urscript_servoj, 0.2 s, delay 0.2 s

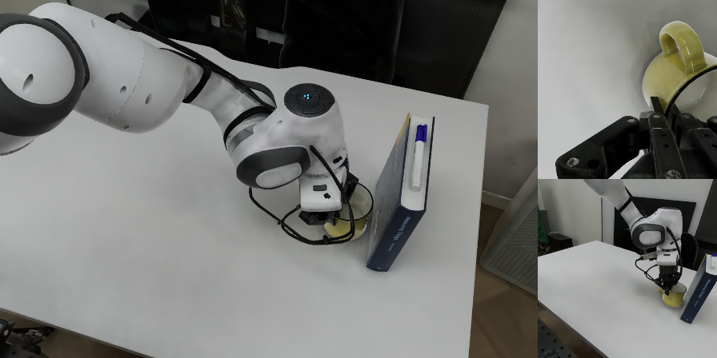R joints 29 59 -45 -111 63 150 66, 573 -224 69, 8 -19 -98, 85 -50 16, 9. Camera 53 -264 931, 54 18 -82, 31 -95 0
servoj([0.5068, 1.0234, -0.7874, -1.9366, 1.0947, 2.6148, 1.1539])
rq_move(230)

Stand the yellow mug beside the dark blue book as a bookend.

servoj([0.4617, 1.0224, -0.7596, -1.8964, 1.1294, 2.6113, 1.0998])
rq_move(253)
